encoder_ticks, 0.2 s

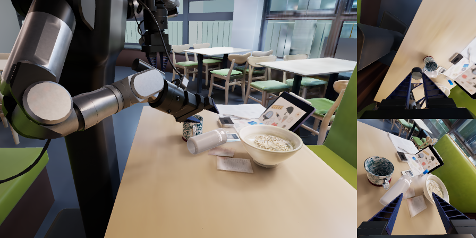R joints -4 -46 36 -133 -6 40 -102, 374 -77 162, 70 53 -48, 71 -43 57, 82. L joints -91 62 -59 -143 101 89 -141, 200 97 280, 0 -1 -100, 82 57 0, 30. Camera 254 -821 468, 2 92 -39, 100 -3 0
1997,1520,2458,538,1979,2507,891,82,1009,2750,1381,417,3196,3060,446,30

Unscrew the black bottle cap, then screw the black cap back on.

1853,1510,2426,531,1795,2740,956,83,1009,2750,1381,417,3196,3060,446,0
